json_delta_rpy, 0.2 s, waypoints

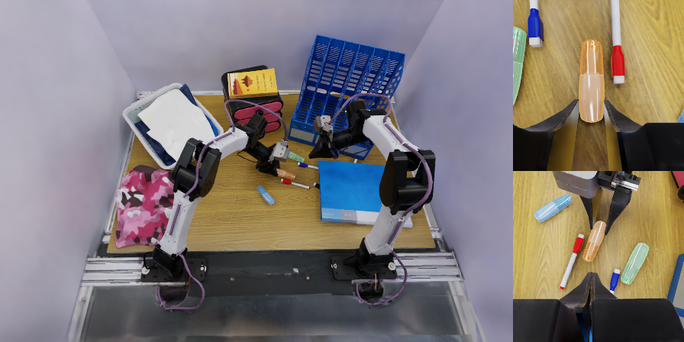R 348 -152 138, -2 88 -47, 100 3 0, 0. L 354 -43 19, -28 -76 -58, -94 34 0, 25. Camera -164 42 953, 48 -1 -87, -1 -100 0

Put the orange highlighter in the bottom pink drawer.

{"right": {"position": {"x": 30.0, "y": -0.4, "z": -40.0}, "rotation": {"roll": -11.0, "pitch": 1.7, "yaw": -13.5}, "grip": 0.24}, "left": {"position": {"x": -19.9, "y": 10.3, "z": 40.0}, "rotation": {"roll": -0.2, "pitch": 0.5, "yaw": -0.7}, "grip": 0.00}}
